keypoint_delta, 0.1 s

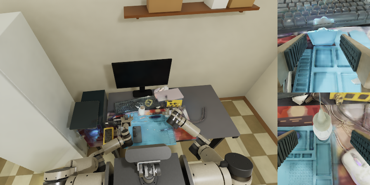R 245 1116 730, -4 85 52, 100 0 6, 75. L -143 1156 729, -5 58 81, 100 1 5, 50. Camera 1206, -2 75 66, 100 3 0

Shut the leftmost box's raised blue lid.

R500500500495500500504500500 L499489509496501499505500500
